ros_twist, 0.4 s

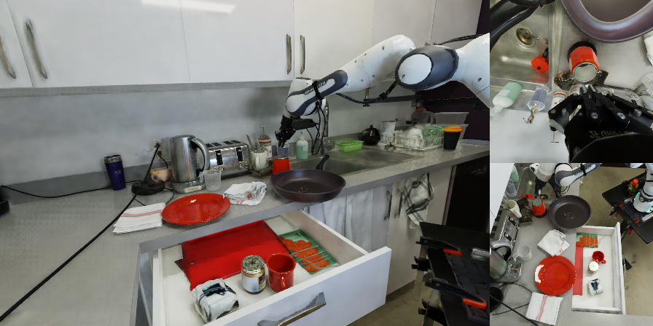R 774 -342 176, 39 -18 -90, 41 91 -1, 12. Camera 359 699 381, 51 -82 -25, -86 -51 -7

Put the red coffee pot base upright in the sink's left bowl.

twist: {linear: {x: 0.003, y: 0.002, z: -0.099}, angular: {x: 0.00, y: 0.00, z: 0.00}}
gripper: {position: 0.012}
